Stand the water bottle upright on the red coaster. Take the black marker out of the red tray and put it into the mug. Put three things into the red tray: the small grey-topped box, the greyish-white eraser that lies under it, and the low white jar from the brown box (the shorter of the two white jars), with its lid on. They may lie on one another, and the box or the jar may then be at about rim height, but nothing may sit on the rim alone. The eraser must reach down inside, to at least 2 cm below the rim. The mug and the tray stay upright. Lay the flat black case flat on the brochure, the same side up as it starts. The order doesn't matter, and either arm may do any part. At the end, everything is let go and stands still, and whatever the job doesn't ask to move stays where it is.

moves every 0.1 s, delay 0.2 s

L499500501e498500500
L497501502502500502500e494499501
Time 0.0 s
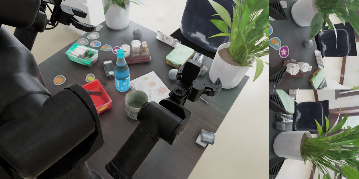C553 R570654390557527577580500440108e474648278 L451655469573557539546501411108e373651378

L493503505505500504500e487498501
L491503505508501506500e480497501
L489503506510502508500e475495502
L490503505511503508500e470492503
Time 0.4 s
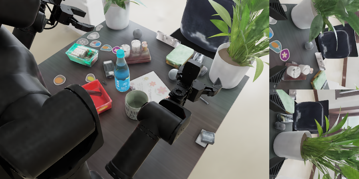C553 R570654390557527577580500440108e474648278 L448655472570557543546510412108e367650379

L491502504513503509500e465489504
L492501502514504509500e461486505
L497499498515507509500e459482506
L500499494516508508500e458478508
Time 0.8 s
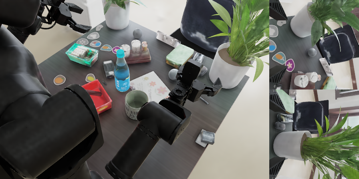C553 R570654390557527577580500440108e474648278 L445655475565556552541532414108e354645381

L506498487515509507500e458473509
L510499479514511506500e459469512
L516498471513513503500e461465514
L518501463510513501500e465461516
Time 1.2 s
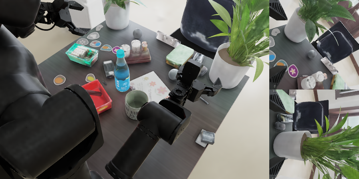C553 R570654390557527577580500440108e474648278 L447652472567549556526555421108e338635386

L520502454507514499500e470458520
L521503445504514497500e475456523
L519506439501513496500e482456525
L516507434497513495500e489457528
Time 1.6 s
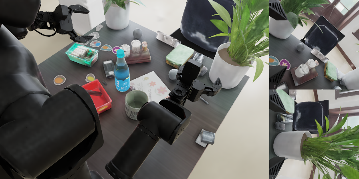C553 R570654390557527577580500440108e474648278 L456650455578539549514565425108e326618395

L512507432493511495500e495458530
L507508433490508495500e502461531
L502508434487506494500e509464532
L497509438484503496500e514468532
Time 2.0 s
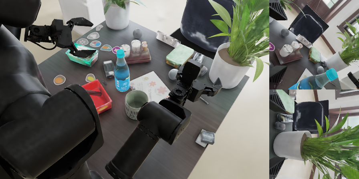C553 R570654390557527577580500440108e474648278 L461650432587534536510559420108e322603405

L492511444483500498500e520474531
L489511449482498499500e524479530
L485515455481496502500e527484528
L482516462482494504500e529489526
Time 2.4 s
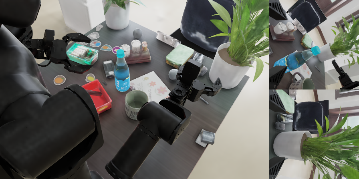C553 R570654390557527577580500440108e474648278 L460653407590535527513536408108e330590420

L480518465482494506500e524499517
L478519471483492507500e526501517
L477520474485492509500e529503517
L476521476487492510500e528506514
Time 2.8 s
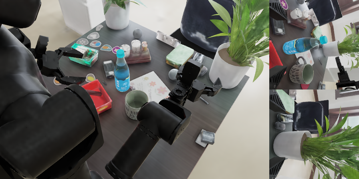C553 R570654390557527577580500440108e474648278 L452659395584548527523514404108e342587430

L476519479489493510500e525508511
L477517481490494509500e522508508
L479515484492494508500e519508506
L482513487494496508500e515508504
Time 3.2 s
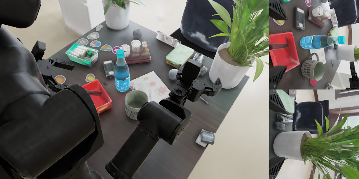C553 R570654390557527577580500440108e474648278 L442667387573563527533503406108e353589435

L487509490496497506500e511505503
L492504494498498503500e506504502
L497502496e502501501
hold
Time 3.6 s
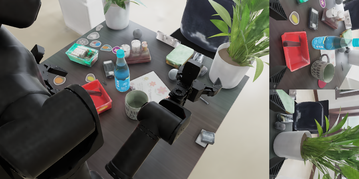C553 R570654390557527577580500440108e474648278 L437671384566570527537500407108e358591436

hold
hold
hold
R487502500499497500488 L500500500500500500460
R474504501497493501488 L500500500500500500460
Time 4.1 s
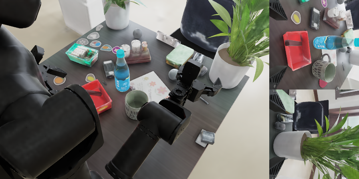C553 R570654390557527577580500440108e474648277 L436671383566570527538500407108e358591436

R465506501496491501489e509495473 L500500500500500500460
R464504501496491501495e513493469 L500500500500500500460
R462507500495490501500 L500500500500500500474e492499497
R476504500497494500500 L500500500500500500484e491499497
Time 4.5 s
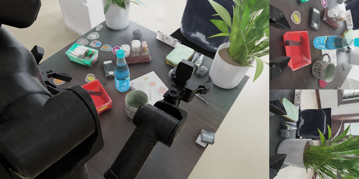C553 R558656391548532582586499449095e475647270 L436671383566570527538500407061e358591436

R476504500497494500500 L500499500499500500494
R469505501496492501500e509494483
R462505501496491501500e510493481
R477503500497494500500
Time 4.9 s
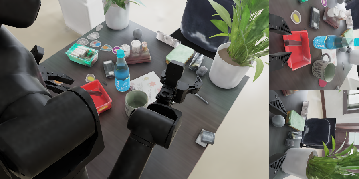C553 R546658391539536585591498459095e477645264 L437671383566570526537500407046e356591436

R475504500497494501500
R468505500496492501500
R461505501496490501500
R476503501498494501500 Le493501497
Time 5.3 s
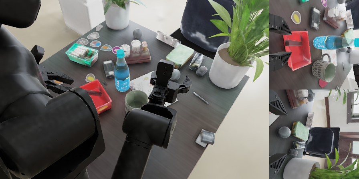C553 R535659391530541586595497468095e479643259 L436671383566571526537499407046e355591435

R476504501497494501500 Le493501497
R468505500496492501500
R461504501496490501500
R475503501498493501500
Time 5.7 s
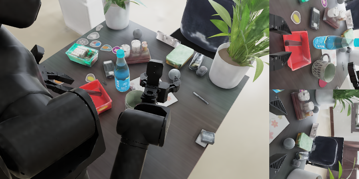C553 R523661391521545587597497478095e480642256 L437671383566571526537499407046e354591435

R476503501498494501500
R468505500496492501500
R461505501496490501500
R476501501498494500500
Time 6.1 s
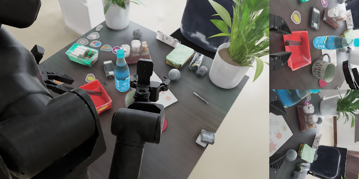C553 R513663391513549586599497487095e482642255 L437671383566571526537499407046e354591435

R477502501497494501500 L505507503
R474503501497493501500 L509512504500501500500
R473501501498493501500 L510511505
R477502500498494500500 L508509504501501500500
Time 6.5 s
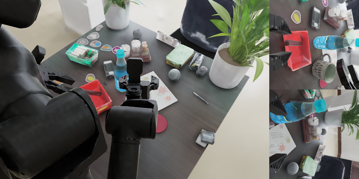C553 R501665391502553585600499498095e484641256 L438673384566571525537499407046e356592435

R483501501498496500500 L506507503
R487501501498497500500 L506507503e503503500
R489500501499497500500 L507507504e503504500
R489500501500497500500 L507507504
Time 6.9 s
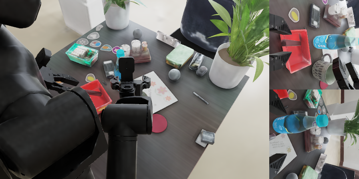C553 R493666391497556583600499504095e485641257 L441677385566571525536500407046e359594436

R491501500499497501500 L506505502
R492500500 L504505502
R493499501500498500500 L504505502
R492500501 L505505502
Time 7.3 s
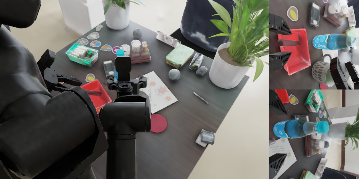C553 R490666391494557582600500508095e486641257 L443679386566571525536500407046e361596436

R494500500499498500500 L505504502
R496500500 L502503502
R498498501
hold
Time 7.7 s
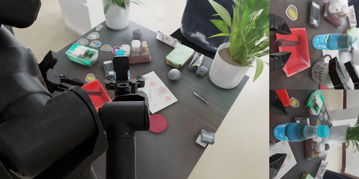C553 R488666391492558581600500510095e486641258 L445680387566571525536500407046e363596436

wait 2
R496508512
R493517524
R495514518
R496511516
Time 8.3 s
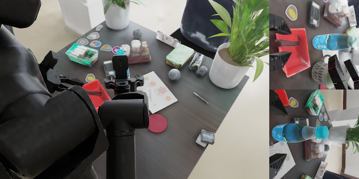C553 R486669396492558581599500510095e486642261 L445681387566571526536500407046e363596436

R498512518
R497513517
R498510513
R499508511
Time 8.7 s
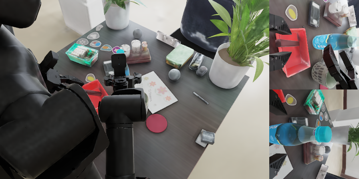C553 R485674403491558581599500510095e486644267 L445681387566571526536500407046e363596436

R500507509
R500506508
R500505507
R500505506
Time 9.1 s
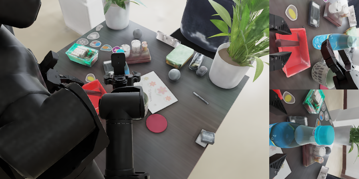C553 R484677406491558581599500510095e486645271 L445681387566571526536500407046e363596436

R500505506
R500505506
R500503505
R501502502
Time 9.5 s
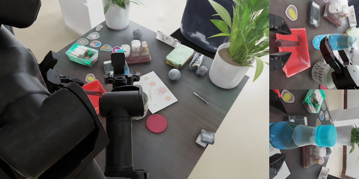C553 R484679409491558581599500511095e485645272 L445681387566571526536500407046e363596436

hold
hold
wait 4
R500500500500500500460
R500500500500500500460
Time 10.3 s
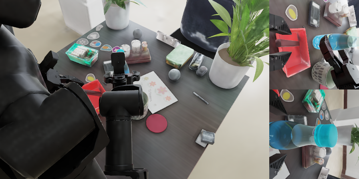C553 R484679409491558581599500510095e485646273 L445681387566571526536500407046e363596436

R500500500500500500460
R500500500500500500460
R500500500500500500460
R500500500500500500460
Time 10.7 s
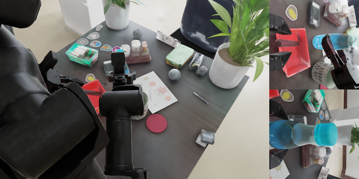C553 R484679409492558581599500510065e485646273 L445681387566571526536500407046e363596436

R500501500500500500460
R502485501
R504470501
R517464508
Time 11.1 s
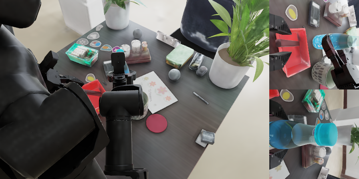C553 R484679409491558581599500510065e486646274 L445681387566571526536500407046e363596436

R528470512
R533477512502500499490
R535483507
R538488501501499500490
